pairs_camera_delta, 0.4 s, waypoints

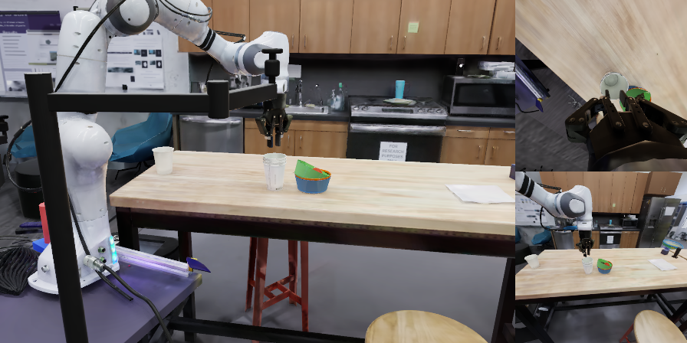R 53 -93 1392, 0 96 28, 80 -16 57, 29. Camera 481, 0 -96 -29

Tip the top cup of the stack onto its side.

position x=+4 y=+1 z=+3 rotation rx=+1.0 ry=+1.5 rz=+0.2 grip=+1
